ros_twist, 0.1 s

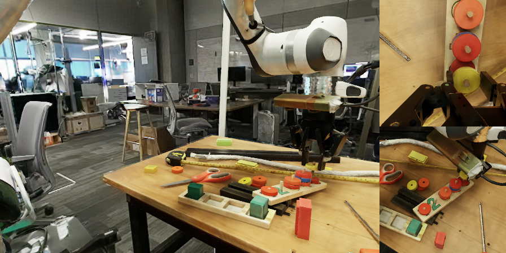R 672 -73 64, -9 -1 -100, 15 99 -3, 36. Camera 63 -305 298, 63 74 -22, 76 -65 -3

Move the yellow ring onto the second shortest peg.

twist: {linear: {x: -0.048, y: 0.009, z: 0.045}, angular: {x: 0.00, y: 0.00, z: 0.00}}
gripper: {position: 0.000}
